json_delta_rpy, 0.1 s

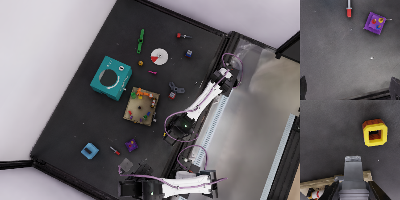R 153 100 110, 22 -2 -97, 9 100 0, 25. L 216 372 241, 36 -10 -93, -26 -97 0, 80. Camera 192 275 1369, 9 -20 -98, -90 -43 0

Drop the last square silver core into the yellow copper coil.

{"right": {"position": {"x": -1.9, "y": 5.5, "z": -2.3}, "rotation": {"roll": 0.3, "pitch": -0.1, "yaw": 1.2}, "grip": 0.00}, "left": {"grip": 0.93}}
